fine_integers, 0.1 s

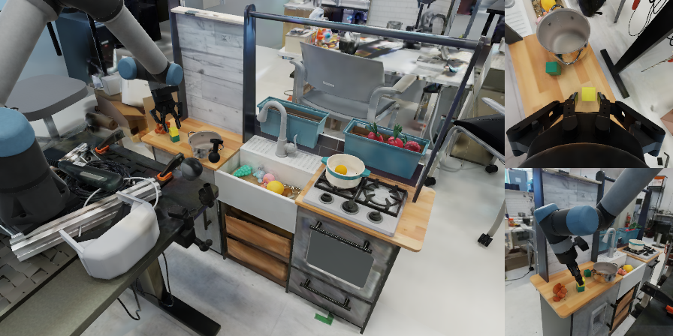R 600 157 61, -15 -38 -91, -93 36 1, 41. Camera -203 -747 758, 66 43 -62, 54 -84 0
60035,15726,6121,15721,-22797,3307,4144

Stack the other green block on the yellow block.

60117,15441,8654,15635,-22922,3238,4259
